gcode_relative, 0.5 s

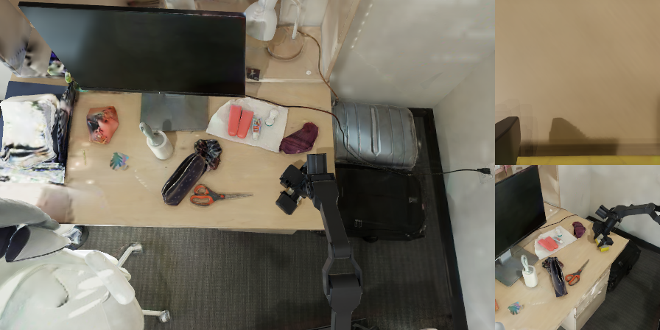R 554 -2 38, 36 33 -88, 68 -74 0, 66. Camera 282 184 1183, 30 -5 -95, -17 -99 0

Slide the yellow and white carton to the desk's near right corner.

G91 G1 X-6.1 Y-6.6 Z0.0 A-0.9 B1.0 C0.2 S65.7
